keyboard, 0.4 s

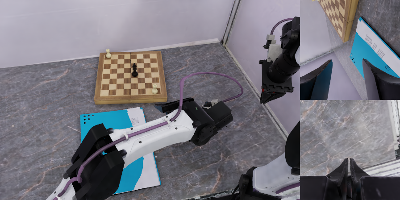R 353 533 447, 6 95 32, 99 0 -16, 5. L 41 598 435, -32 51 80, 18 86 -47, 50. Camera 717, 1 77 63, 100 -1 0

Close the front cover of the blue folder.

esc
